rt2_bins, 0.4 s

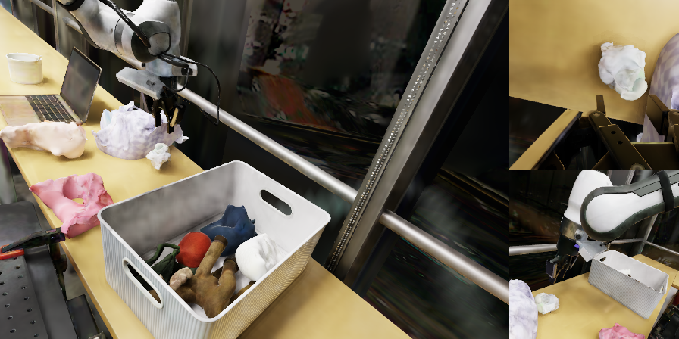R 671 386 151, 14 9 -99, -40 91 2, 46. Camera 299 -412 538, 61 63 -48, 78 -59 22

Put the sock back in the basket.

0 128 131 127 129 128 129 121
